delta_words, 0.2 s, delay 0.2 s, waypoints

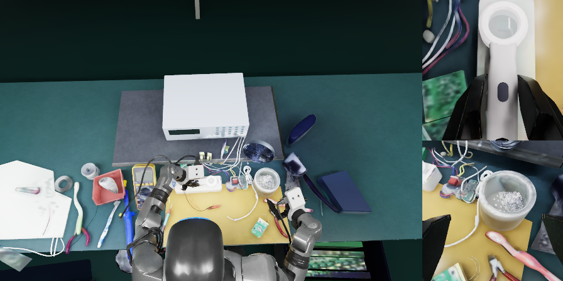R 246 915 217, -37 58 72, 91 6 41, 82. L -48 1015 301, 58 82 3, 6 -1 -100, 26. Camera 1067, 0 90 43, 100 0 0

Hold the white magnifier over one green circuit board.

R right 0 L left 3 up 25 near 11 tipaway 0 close 26
